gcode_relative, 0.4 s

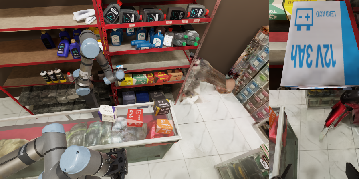R 367 -459 412, 46 -2 -89, -2 -100 1, 88. L 368 561 62, 0 83 -55, -100 0 1, 77. Camera 395 -570 1141, 7 61 -79, 99 -12 0

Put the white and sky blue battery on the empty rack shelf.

T2 G91 G1 X0.1 Y8.5 Z-3.1 A0.0 B0.0 C0.0 S36.4
